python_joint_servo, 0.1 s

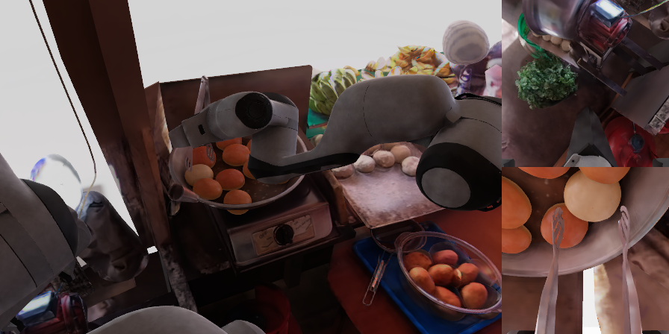R joints 41 34 -3 -87 -51 167 -75, 622 228 335, 72 32 -62, -41 91 0, 55. L joints 32 -59 15 -153 13 95 35, 154 512 408, 0 -1 -100, 75 -66 0, 78. Camera -242 279 983, 72 -15 -67, -20 -98 0
right.servo_j([0.710, 0.587, -0.044, -1.524, -0.892, 2.910, -1.303])
right.gripper.move(0.055)
left.servo_j([0.556, -1.031, 0.263, -2.676, 0.224, 1.653, 0.605])
left.gripper.move(0.078)

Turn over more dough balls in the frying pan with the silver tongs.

right.servo_j([0.734, 0.619, -0.080, -1.522, -0.931, 2.938, -1.245])
right.gripper.move(0.054)
